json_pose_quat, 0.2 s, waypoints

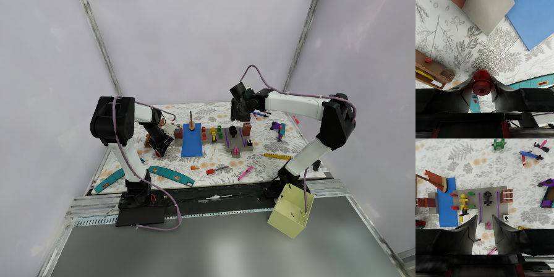R 305 -130 184, 76 2 -65, -6 -99 -9, 37. L 262 269 21, 17 -19 -97, -75 -66 0, 42. Camera -381 67 707, 73 -6 -69, -8 -100 0
{"right": {"position": [0.305, -0.130, 0.184], "rotation": [0.029, -0.908, 0.046, -0.415], "gripper": 0.037}, "left": {"position": [0.262, 0.269, 0.021], "rotation": [0.051, 0.905, -0.406, 0.115], "gripper": 0.042}}

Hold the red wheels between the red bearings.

{"right": {"position": [0.306, -0.122, 0.183], "rotation": [0.057, -0.926, 0.041, -0.372]}, "left": {"position": [0.262, 0.267, 0.037], "rotation": [0.046, 0.899, -0.419, 0.120], "gripper": 0.000}}
